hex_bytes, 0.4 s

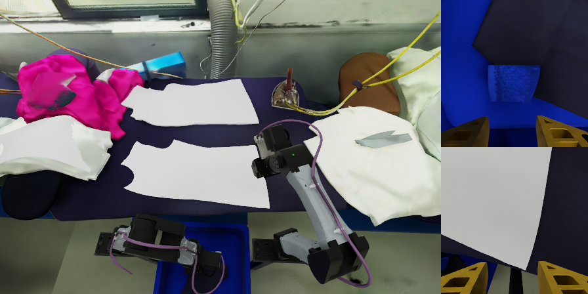R 165 752 361, -12 93 34, 95 1 31, 34. L -77 1089 91, 2 100 0, -5 0 -100, 33. Camera 955, 2 86 51, 100 -2 0

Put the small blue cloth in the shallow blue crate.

800800800800800800A137F480A2CB8077FD80DA22
